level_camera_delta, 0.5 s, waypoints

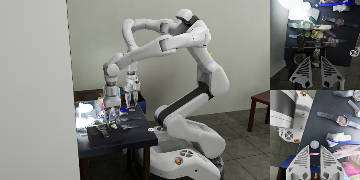R -24 834 1965, 0 100 0, -87 0 -50, 45. L -136 770 1544, 0 100 0, 91 0 42, 44. Camera 877, 0 34 94, 100 0 0

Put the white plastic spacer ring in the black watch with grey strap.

R500500500500500500502 L538462515500492500502
